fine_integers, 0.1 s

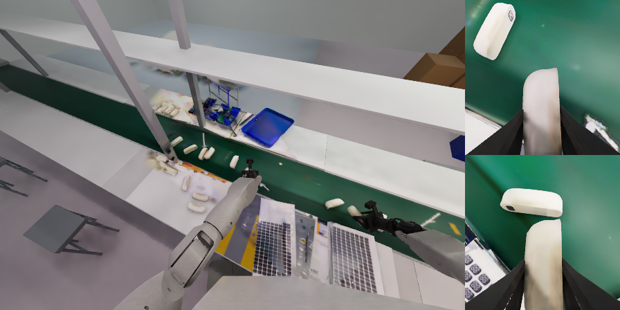R 373 -623 70, 51 22 -83, 39 -92 -1, 39. L 630 -41 70, 55 0 -83, 0 -100 0, 39. Base. Camera 162 59 918, 60 0 -80, 0 -100 0
37274,-62284,6999,-28382,-5706,-8637,3903,63022,-4111,7027,30049,20,9024,3896,0,0,0

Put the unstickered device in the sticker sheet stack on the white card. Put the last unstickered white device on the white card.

36766,-62621,8689,-28420,-5839,-8538,0,62562,-4331,8702,29969,-3,9073,0,-1,0,-2
